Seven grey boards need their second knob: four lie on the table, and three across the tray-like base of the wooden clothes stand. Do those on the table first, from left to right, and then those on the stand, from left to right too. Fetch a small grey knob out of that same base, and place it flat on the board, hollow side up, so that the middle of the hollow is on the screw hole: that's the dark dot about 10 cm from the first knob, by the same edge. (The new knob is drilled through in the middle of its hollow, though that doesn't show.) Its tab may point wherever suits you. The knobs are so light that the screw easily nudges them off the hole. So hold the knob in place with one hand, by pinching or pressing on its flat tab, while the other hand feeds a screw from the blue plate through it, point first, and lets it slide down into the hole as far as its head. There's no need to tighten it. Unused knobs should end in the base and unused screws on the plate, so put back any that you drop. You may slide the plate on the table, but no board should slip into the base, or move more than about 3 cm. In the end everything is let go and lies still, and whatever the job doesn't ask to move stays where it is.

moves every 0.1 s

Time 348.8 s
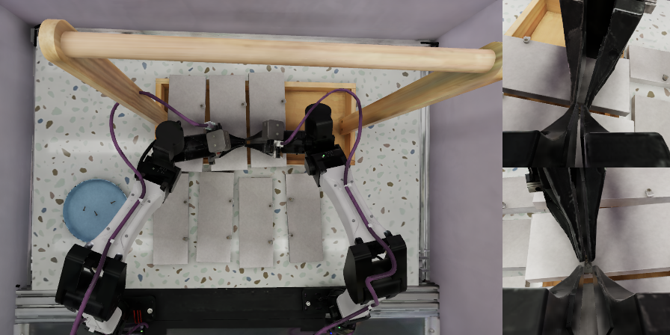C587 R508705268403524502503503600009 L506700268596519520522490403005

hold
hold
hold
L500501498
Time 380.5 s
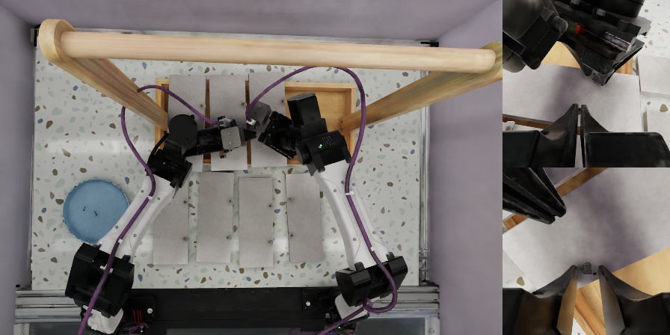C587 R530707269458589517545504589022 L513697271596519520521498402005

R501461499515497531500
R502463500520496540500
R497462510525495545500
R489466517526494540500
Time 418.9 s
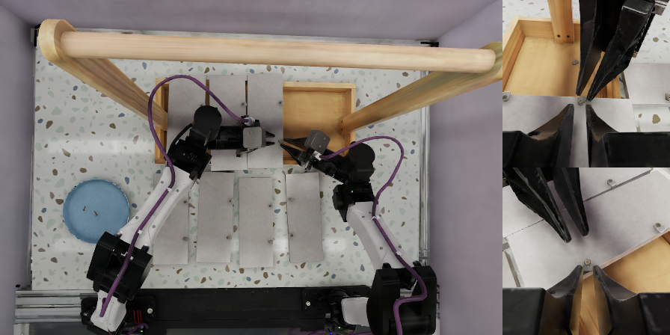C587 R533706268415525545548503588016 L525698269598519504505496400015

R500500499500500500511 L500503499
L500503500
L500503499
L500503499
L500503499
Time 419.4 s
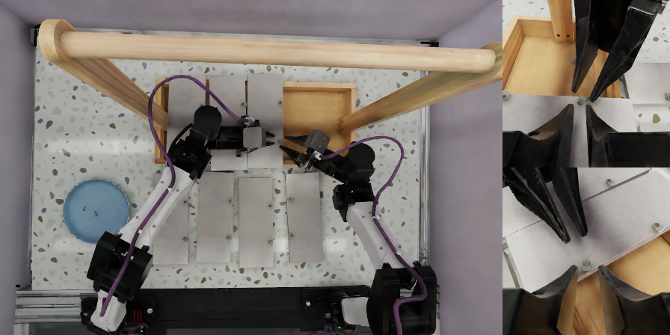C587 R533706268415525546548502588022 L525699269598519504505496400015

R500499498 L500501500
R500498498 L500499500
R500495498 L500496500
R500492498 L499492499
R502485497 L497484499
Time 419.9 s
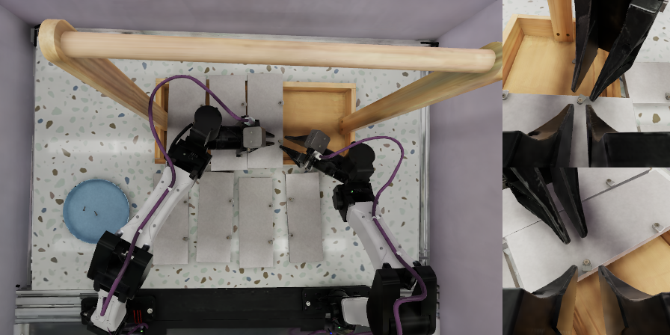C587 R533706268415525546548503588022 L525699269598520504505495400015

R505477495 L495477499
R508468492 L490468497
R512459490 L486457495
R515455484504499501500 L479446489503501499500
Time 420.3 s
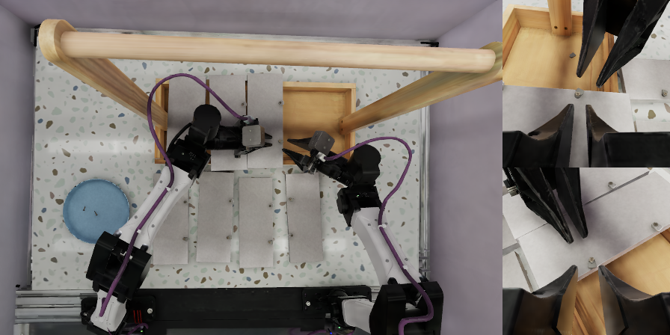C587 R535700266415527546549505587022 L523700268597522504506491401015

R517456477504499501500 L475437483505501498500
R516463470503498501500 L473440474505502498500
R514472468 L474451471504503498500
R511479470 L478465472503503499500
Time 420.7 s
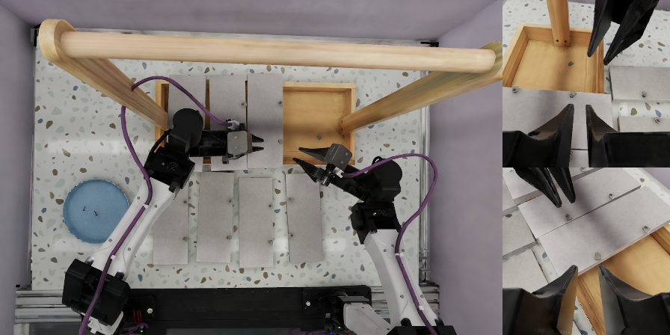C587 R540689259416525547549503587022 L516685264598520506507494400015

R507486478 L484477478502503499500
R506488481 L486482481
R505488484 L487482482501503499500
R506488484 L487479482502502499500
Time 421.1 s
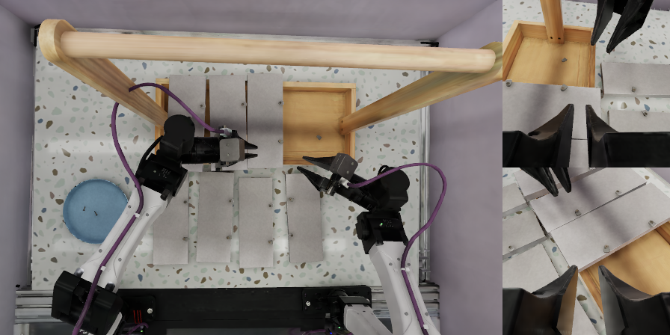C587 R542688254415525547549504587022 L513684260598521505507492401015

R505487486 L488476484503502499500
R505487487 L489475485504502499500
R504489489 L492478486504503499500
R504490489 L491482486503503499500
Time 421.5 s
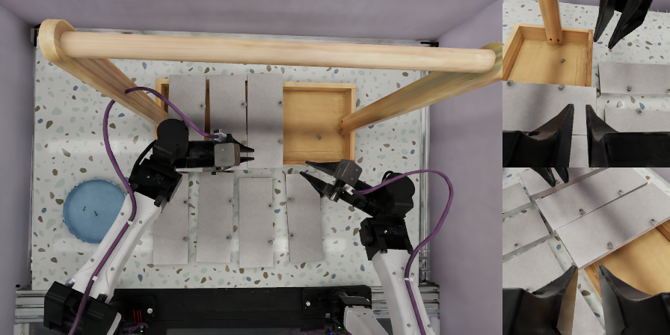C587 R543686251415525547549504587022 L511681258598521506507494400015

R504490489 L491483486502503499500
R504489490 L490483486
R503490492 L492482487502502499500
R502491494 L493482488503502499500
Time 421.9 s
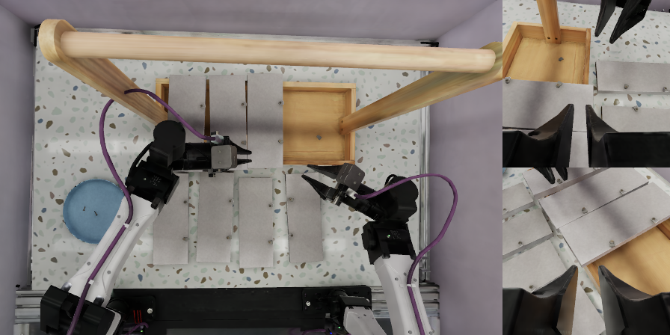C587 R543684249415525546549504587022 L510680257598521505507493400015

R501493495 L495484490503502499500
R501493496 L496486491502502499500
R501493497 L496486491502502499500
R501492497 L496487491502502499500
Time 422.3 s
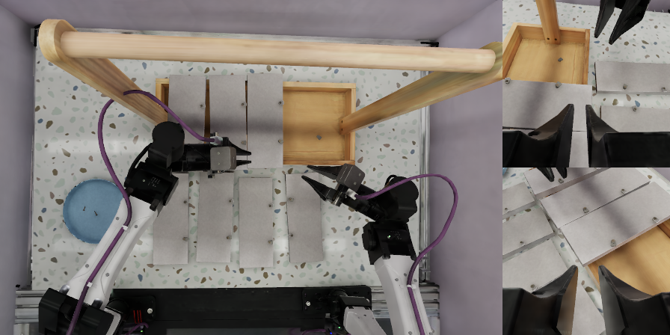C587 R544684249415525546548504587022 L509680256598521505507494400015

R501493497 L496487492502502499500
R500495498 L497490495
R500497499 L499496498
L500502499
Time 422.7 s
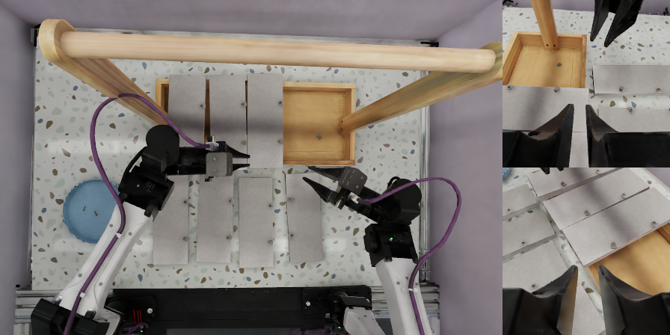C587 R544683248414524545547502588022 L508675255598519504505496400015

L500505500
L500504501
L501504501
L501503501
L501503501
L501503501
L501503501
L500503501
L501503501
L501503501
L501503501
L500503501
L500503501
L500503501
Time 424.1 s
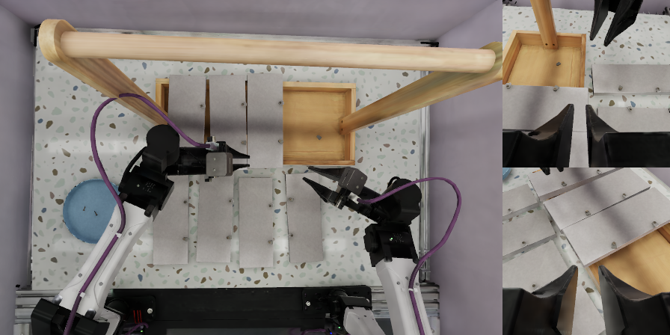C587 R544683248414524545547503588022 L508676255598519504505496400015

L500502501
hold
hold
hold
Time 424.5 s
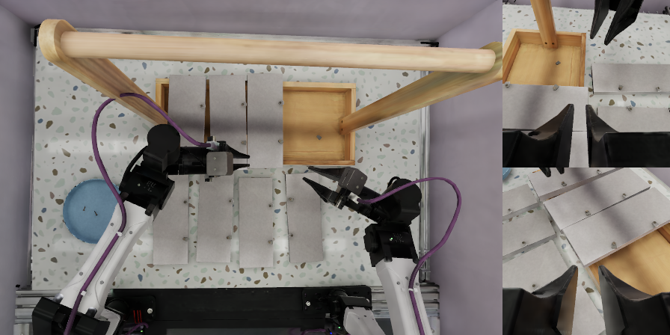C587 R544683248414524545547503588022 L508676255598520504505495400015

hold
hold
hold
hold
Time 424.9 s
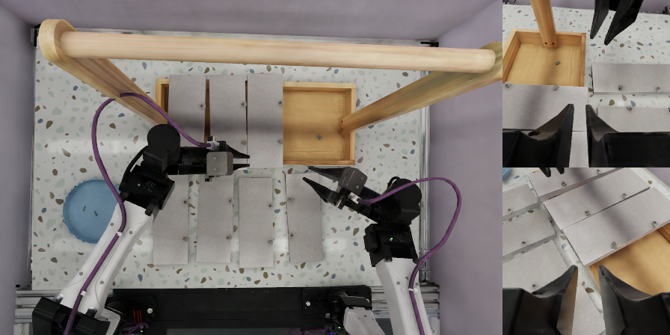C587 R544683248414524545547503588022 L508676255598520504505495400015

done
